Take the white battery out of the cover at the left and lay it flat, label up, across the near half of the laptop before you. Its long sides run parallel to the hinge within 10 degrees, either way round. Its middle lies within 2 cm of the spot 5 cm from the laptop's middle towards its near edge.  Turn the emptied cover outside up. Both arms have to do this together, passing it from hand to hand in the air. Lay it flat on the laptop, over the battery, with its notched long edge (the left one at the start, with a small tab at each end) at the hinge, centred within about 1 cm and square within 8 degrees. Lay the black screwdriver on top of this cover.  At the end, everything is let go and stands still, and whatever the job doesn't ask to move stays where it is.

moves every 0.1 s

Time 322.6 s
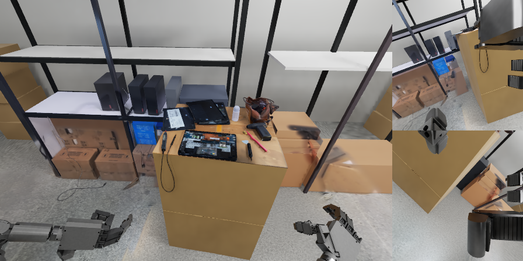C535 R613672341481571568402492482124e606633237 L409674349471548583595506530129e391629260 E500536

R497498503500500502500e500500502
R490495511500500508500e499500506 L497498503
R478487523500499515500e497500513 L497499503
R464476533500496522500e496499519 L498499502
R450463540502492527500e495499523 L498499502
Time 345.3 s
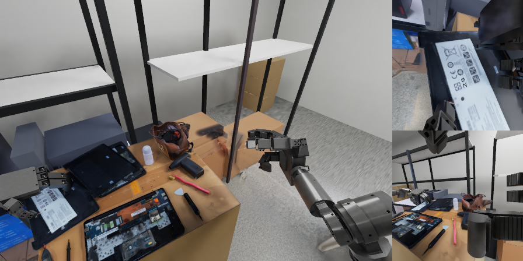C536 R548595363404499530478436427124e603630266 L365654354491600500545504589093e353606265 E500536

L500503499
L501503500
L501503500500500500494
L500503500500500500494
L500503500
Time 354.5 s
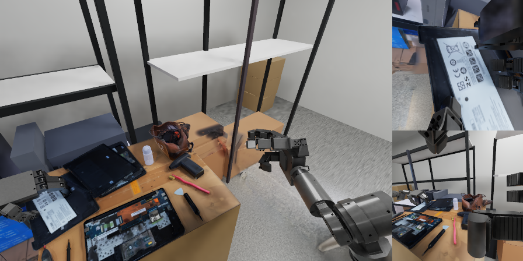C536 R548595363404499530478436427124e603630266 L364656354495600504546499589070e355606268 E500536

hold
hold
hold
L500501500500500500505
L501501501500500500505
L501501502500500500505
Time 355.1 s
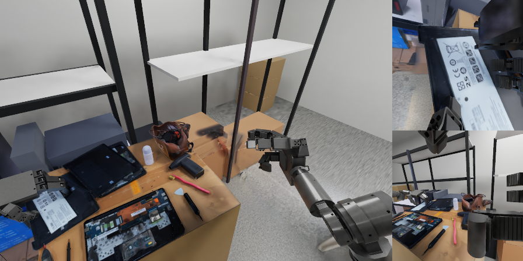C536 R548595363404499529478436427124e603630266 L364656354495600504546499589071e355606268 E500536

L501501502
L501500502
L501500502
L501501502500500501506
L501501502501500500506
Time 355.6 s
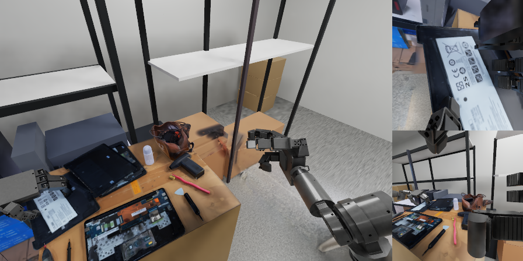C536 R548595363404499529478436427124e603630266 L365656355495600504546499589075e355606269 E500536

hold
hold
hold
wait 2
L500498500499500502510
L500495501498500503510
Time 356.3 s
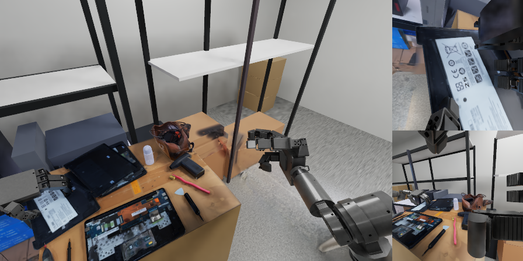C536 R548595363404499530478436427124e603630266 L365656355494600504546499589079e355606268 E500536

L499496500497499502511
L499496500497499502509
L500496500498500502511
L500496500498500502509
hold
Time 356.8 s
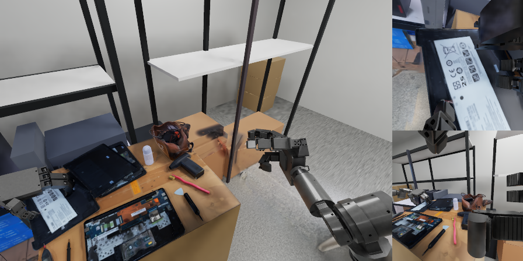C536 R548595363404499530478436427124e603630266 L366654355491600499545505589094e354606266 E500536

L500501500
L500503500
L500502500
L500502500
hold
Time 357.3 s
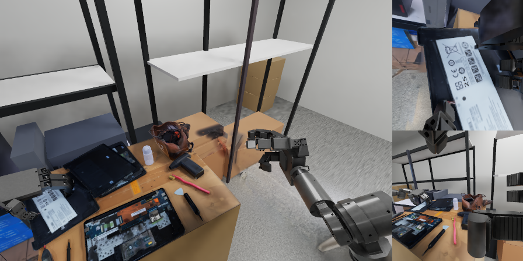C536 R548595363404499530478436427124e603630266 L365655354490600498545506589094e354606266 E500536

L500501500
L500502501
L500502501
L500502500
L500503500
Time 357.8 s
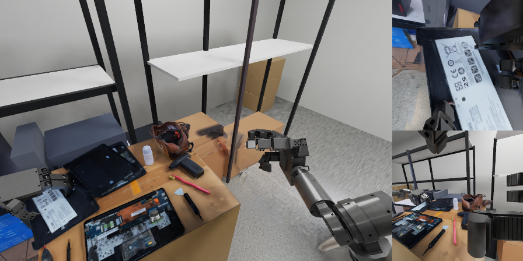C536 R548595363404499530478436427124e603630266 L365656355491600498545506589095e354606267 E500536

hold
hold
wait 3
L500500500501500500496
L500500500502500499500
L500500500
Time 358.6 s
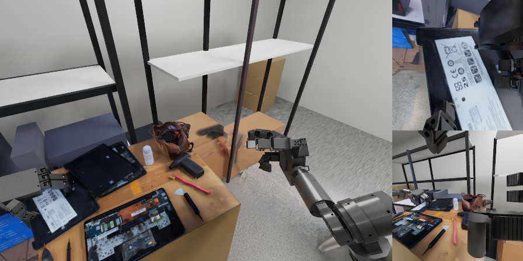C536 R548595363404499530478436427124e603630266 L365655355492600500545504589091e354606267 E500536

L500499501502501499500
L500501501
L500502500
hold
L500502501
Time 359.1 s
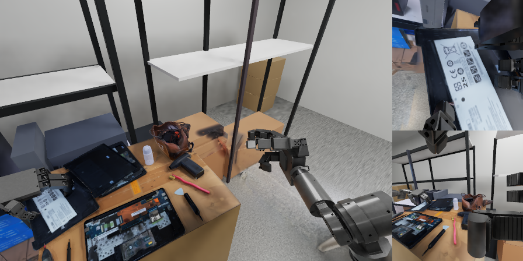C536 R548595363404499529478436427124e603630266 L365655355494600501546502589092e355606268 E500536

L500503501
L499502500
L499502500500500501492
L500502501500500501492
L499502500
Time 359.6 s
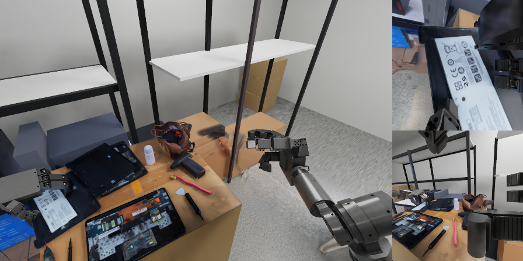C536 R548595363404499530478436427124e603630266 L365656355494600501546502589081e355606269 E500536

hold
hold
hold
L500501501500500501495
L500501501500500501495
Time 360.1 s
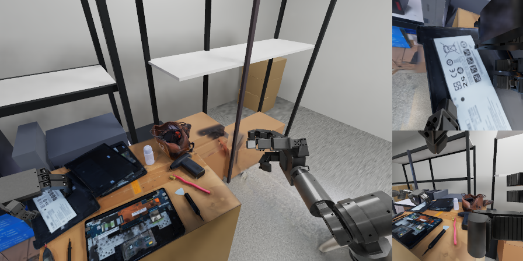C536 R548595363404499530478436427124e603630266 L365656355494600501546502589082e355606269 E500536

hold
hold
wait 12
L499499500
L499497500
L499496500
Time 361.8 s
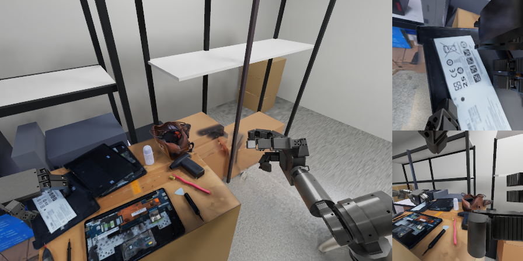C536 R548595363404499530478436427124e603630266 L365656355493600501546502589079e355606268 E500536

L499495500
L500495500
L500495500
L500495500
L500494500
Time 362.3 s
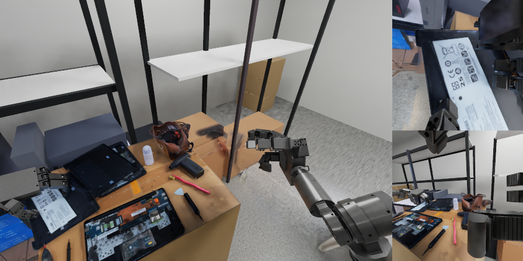C536 R548595363404499530478436427124e603630266 L365654355492600501546503589079e354606266 E500536

L500497500
hold
hold
hold
L500501500500500501507
L499503499499500501507
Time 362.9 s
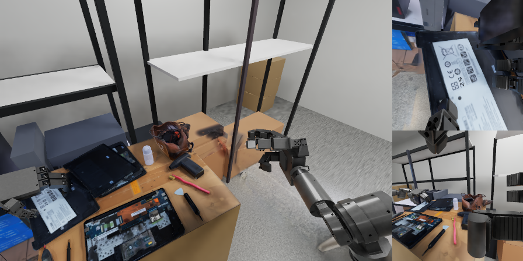C536 R548595363404499530478436427124e603630266 L365653355492600501546503589081e353606266 E500536

L499503499499499501514
L500502500499499501512
L500504500
L500503500
L500503500
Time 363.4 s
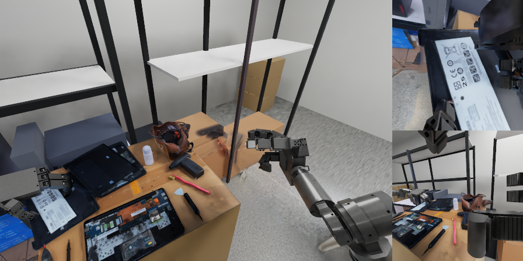C536 R548595363404499530478436427124e603630266 L365654354491600499545505589092e353606265 E500536

L500503500
L500502500
hold
L500501500
L500503500501501500500
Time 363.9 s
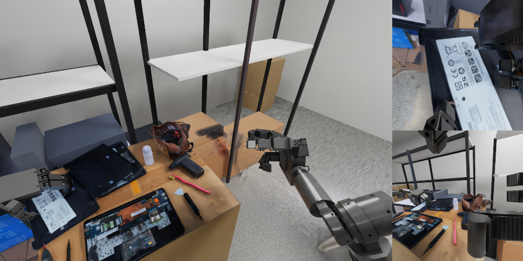C536 R548595363404499530478436427124e603630266 L364655354491600499545505589092e354606266 E500536

L500503500
L500502500501500499495
L500502500501500499495
L500503500
L500503500
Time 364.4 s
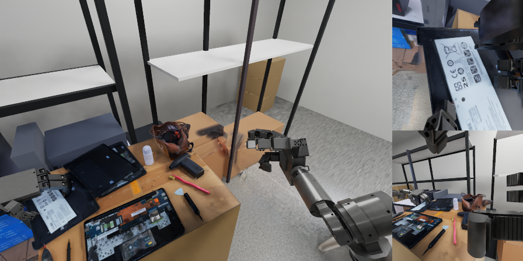C536 R548595363404499529478436427124e603630266 L365656354493600501546502589087e354606267 E500536

L500502501500500500495
L500502501500500500495
L500501500501500501492
L499501500500499501494
hold
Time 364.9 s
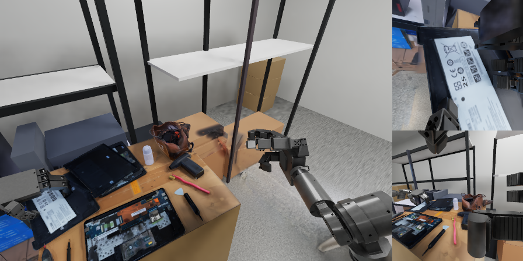C536 R548595363404499530478436427124e603630266 L365656354493600501545502589077e354606267 E500536

hold
hold
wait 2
L500501500500500500494
L500501500500500500494
hold
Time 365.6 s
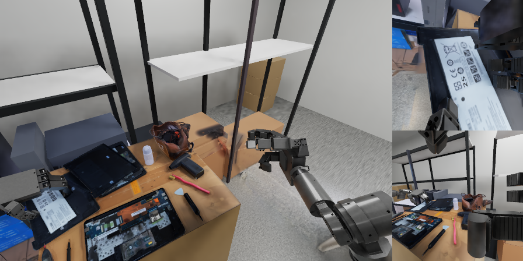C536 R548595363404499530478436427124e603630266 L365656354492600502545502589073e354606267 E500536

L500500500500500500505
L500500500500500500505
L500500500500500500505
L500500500500500500506
L500501500500500500506
L500500500500500500505
L500500500500500500505
L500501500500500500506
L500500500500500500506
L500499500499500501505
L500499501497500502505
L500499501497500503506
L500498501497500503506
L500499500497500503506
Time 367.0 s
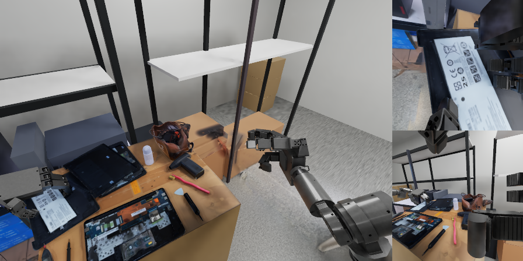C536 R548595363404499530478436427124e603630266 L365655355488599497545508589073e353605266 E500536

L500499501497500503505
L500498501497500503505
L500498501497500503506
L500500500498500502506
L500500500500500501505
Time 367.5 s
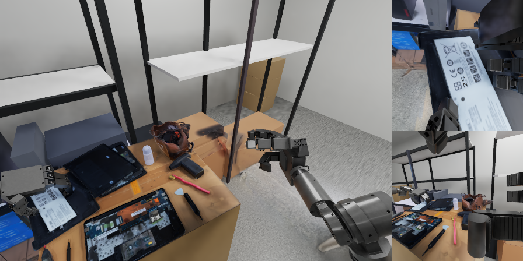C536 R548595363404499530478436427124e603630266 L365654355484598492545515588072e352604266 E500536

L500500500500500500505
L500500500500500500506
L500500500500500500506
L500501500500500500505
L499500499500500500505
L498500498500500500506
L498500498500500500506
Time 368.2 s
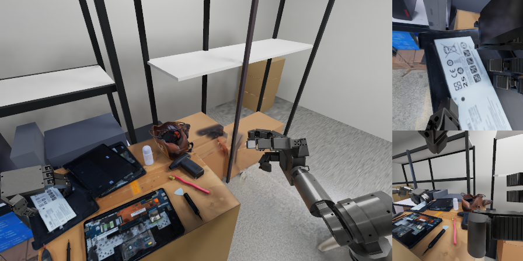C536 R548595363404499530478436427124e603630266 L365654355484598492545514588072e352604265 E500536

L499500498500500500506
L499501498500500500506
L499500498
L499500498
L498500499
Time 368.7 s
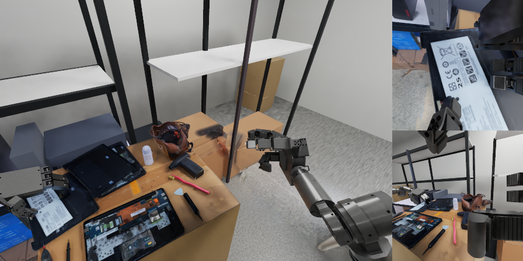C536 R548595363404499530478436427124e603630266 L364654354484598492545514588067e351604264 E500536

L499500499
L499500499
L498500498
L498500498
L498501498
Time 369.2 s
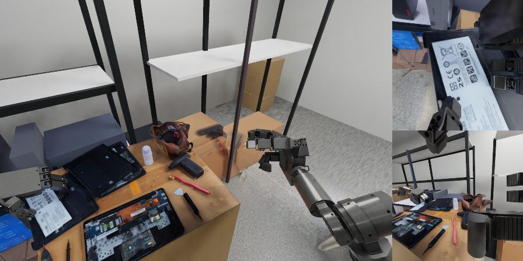C536 R548595363404499530478436427124e603630266 L364654353484598492544514588068e351604264 E500536

hold
hold
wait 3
L500498500500500500505
L500495499500500500505
L500496499500500500508
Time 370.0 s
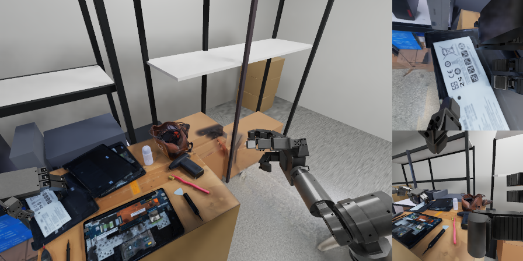C536 R548595363404499529478436427124e603630266 L363654352484598491545515588073e350604263 E500536

L500496500501501499507
L499497501503501498510
L498499501503500497509
L498499500503500497512
L499498501504501497509
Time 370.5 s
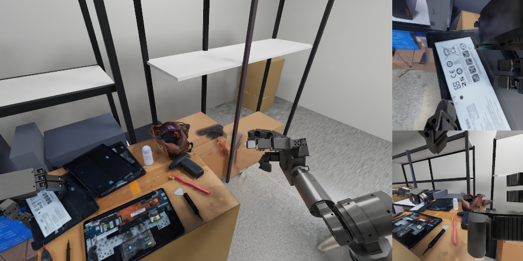C536 R548595363404499529478436427124e603630266 L362653352487599495546510588089e351604264 E500536

L499499501503501497511
L499498501503501496509
L500499500502500498505
hold
hold
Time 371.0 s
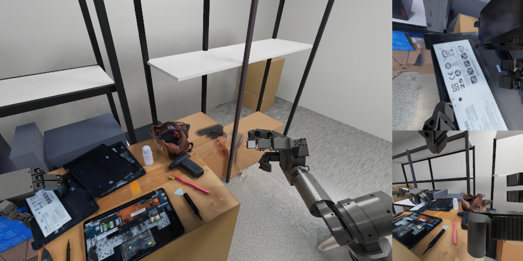C536 R548595363404499530478436427124e603630266 L362653352490600500547505588098e352604266 E500536

hold
hold
L500503502
L500506503
L500506503
L500506502
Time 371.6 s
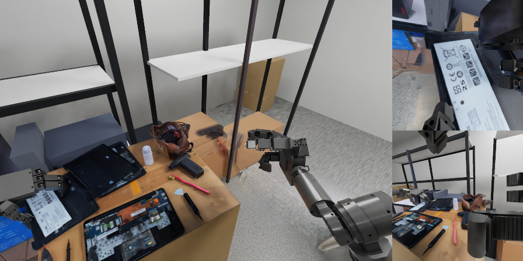C536 R548595363404499530478436427124e603630266 L361655353491600499546505588098e353604268 E500536

L502504502
L503502503
L503501504
L503500504
L503500504
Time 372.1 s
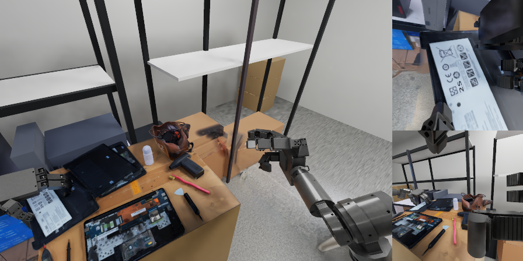C536 R548595363404499529478436427124e603630266 L363655355491600499547505588101e354604270 E500536

L502501503
L502501502
L502500503
L501500503
L502500502
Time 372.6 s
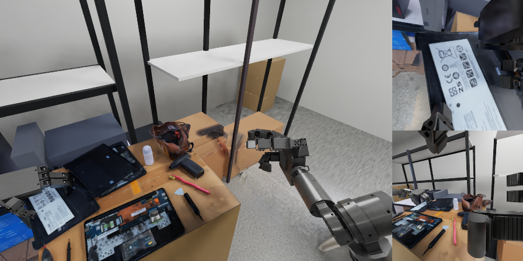C536 R548595363404499530478436427124e603630266 L364655356491600500547504588101e355603271 E500536

L502500502
L501500502
L501500501
L502498501
L499497499500500500495
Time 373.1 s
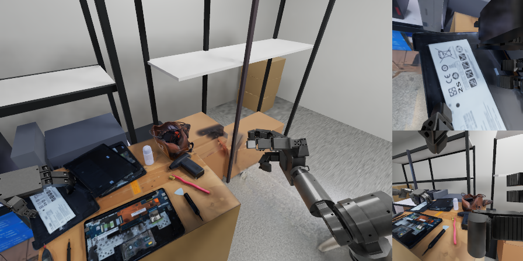C536 R548595363404499530478436427124e603630266 L365655357491600500547504588099e355604271 E500536

L496496496500500500495
L498497498
hold
hold
hold
L499501498
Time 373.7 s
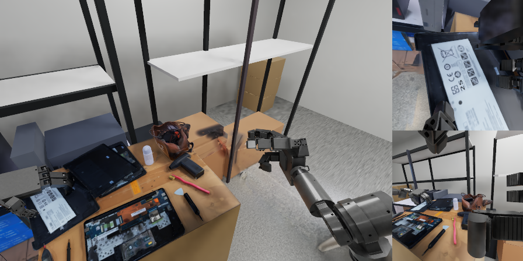C536 R548595363404499530478436427124e603630266 L364654356491600500547505588095e354604270 E500536

L499501497
L499501497
hold
L500501499
L500502499
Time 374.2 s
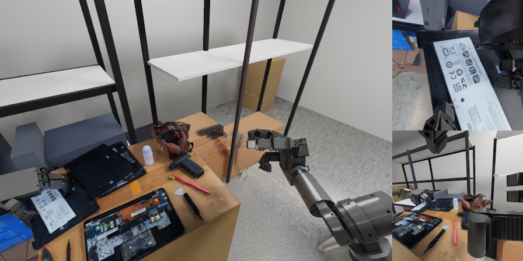C536 R548595363404499530478436427124e603630266 L364655355491600500547505588095e354604269 E500536

L500502499
L500502499
L500502499500499500495
L500502500500499499495
L500503500
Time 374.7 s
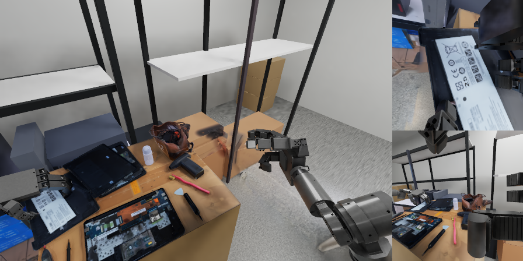C536 R548595363404499530478436427124e603630266 L364656354492600499546505589089e354605268 E500536

hold
L500502500501500500500
L499503500
L500502500
L500502500
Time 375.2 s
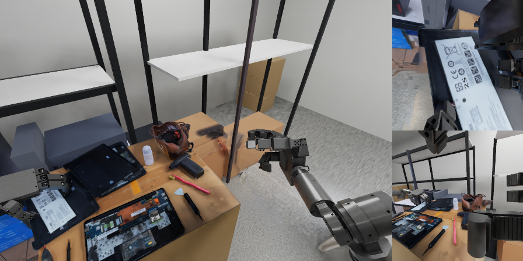C536 R548595363404499529478436427124e603630266 L364656355493600500546503589090e354605269 E500536

L500502500501501500493
L500501501501501500493
L499501501500500500496
hold
hold
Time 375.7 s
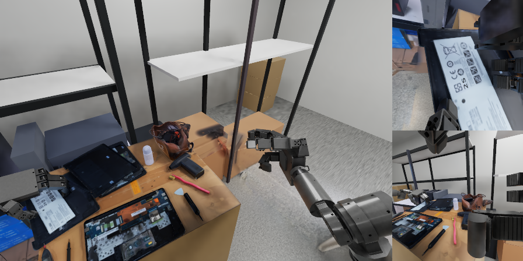C536 R548595363404499530478436427124e603630266 L364656355493600501547502588078e355604271 E500536

L500501500501500501506
hold
hold
hold
hold
L500500500500500500496
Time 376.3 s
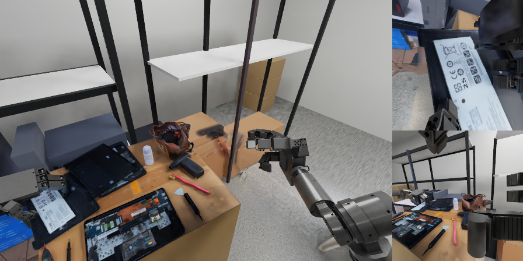C536 R548595363404499530478436427124e603630266 L364656355493600502546502589078e355604270 E500536

hold
L500501500500500500506
L500501500500500500506
hold
hold
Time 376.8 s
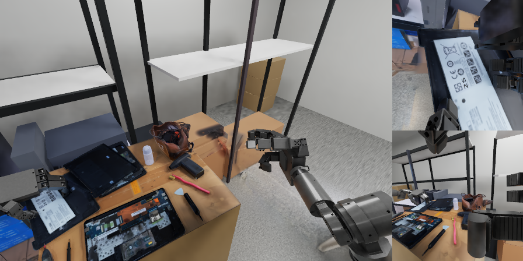C536 R548595363404499530478436427124e603630266 L364656355493600502546502589076e355604270 E500536

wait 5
L500499501500500501512
L500497501499500501512
L499497499499500501511
L500496499499500501509
L500496499498500501513
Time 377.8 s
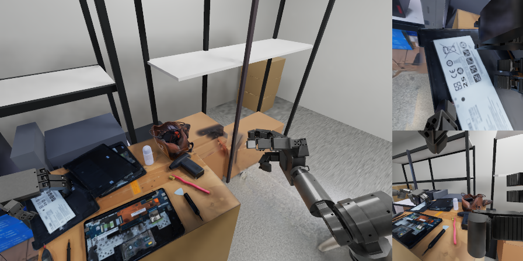C536 R548595363404499530478436427124e603630266 L364656354491600500547505588087e354605269 E500536

L499496500497500502510
L499498499498499502507
L498500498500499501505
L498501498
hold
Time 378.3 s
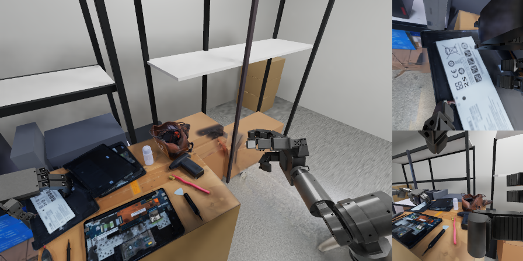C536 R548595363404499530478436427124e603630266 L363655354489599497546508589098e353605266 E500536

L500501499
L500502499
L500502500
L500502500
L500502500
L500502500
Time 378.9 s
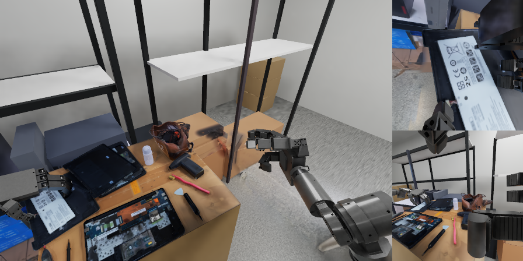C536 R548595363404499530478436427124e603630266 L363655353489599497546507589098e353605266 E500536

L500502500
L500502500
hold
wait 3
L500501500
L500502500
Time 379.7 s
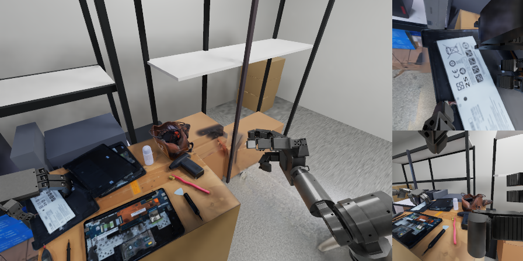C536 R548595363404499530478436427124e603630266 L363655354489599498546507589098e353605267 E500536

L499502500501501499492
L499501500501501499492
L500501500501500499493
L500501499502500499494
L500501499502500498495
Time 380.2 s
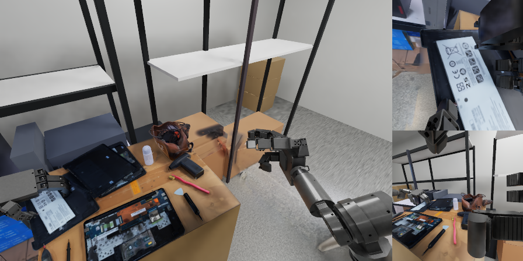C536 R548595363404499530478436427124e603630266 L363656354491600500546504588085e354605268 E500536

L500501499501500498494
L500501499501500499496
L500501499501500499493
hold
hold
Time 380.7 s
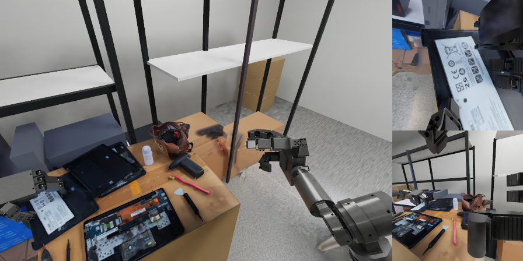C536 R548595363404499530478436427124e603630266 L362656353493600502546501589073e354605269 E500536

hold
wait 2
L500501500500500500494
L500501500500500500494
hold
hold
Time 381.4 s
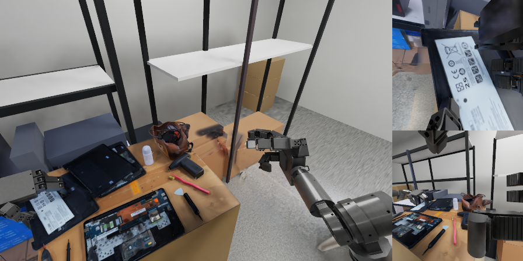C536 R548595363404499530478436427124e603630266 L362656354493600502546501589073e354605269 E500536

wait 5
L501499501
L501498501
L501499501
L501498501
L501496500
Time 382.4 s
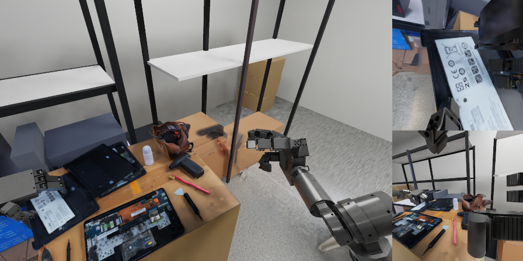C536 R548595363404499530478436427124e603630266 L363655354493600503546501589056e354605269 E500536

L500496500
L500496500500500500516
L501494500
L500494500
L500500500
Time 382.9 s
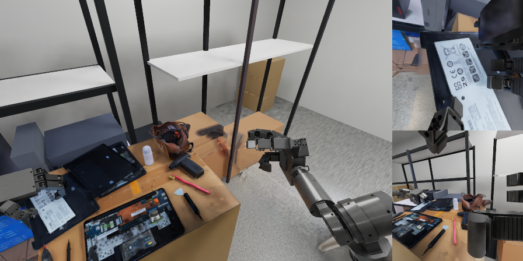C536 R548595363404499530478436427124e603630266 L363654354492600502547502588060e353605267 E500536

L500500500
L500498500
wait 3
L499497501500499500506
L499495502500499501506
L495496506499497502500
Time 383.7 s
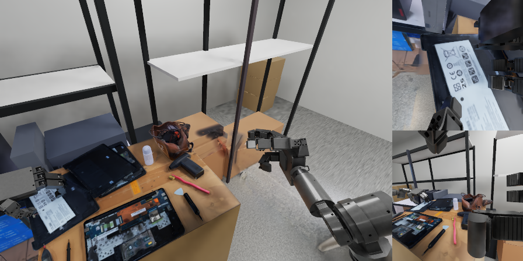C536 R548595363404499530478436427124e603630266 L363653354492600502546502589064e353605267 E500536

L492498509498494503500
L491498511499493504500
L493500509499495503500
L493500508499495503500
L492499510499494503500
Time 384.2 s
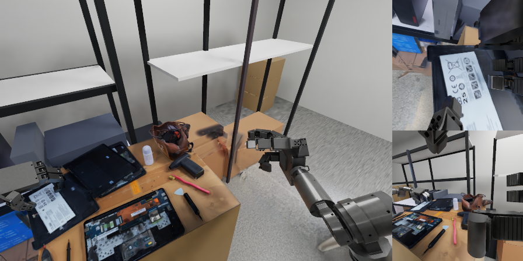C536 R548595363404499530478436427124e603630266 L358652360486599498535507594064e352605265 E500536

L491499511498494503500
L491500510498494503500
L494499508499495503500
L494499508499495503500
L492500510499494503500
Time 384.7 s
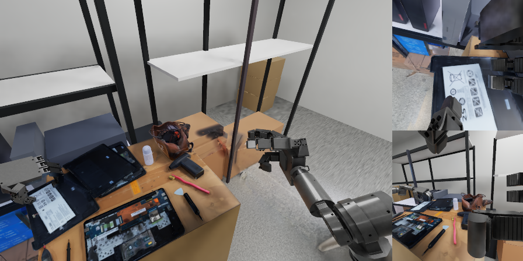C536 R548595363404499530478436427124e603630266 L355651365481598494525511596064e352605264 E500536

L492500511499494503500
L494500508499495503500
L496503505499497502500
L497507503
L498506499
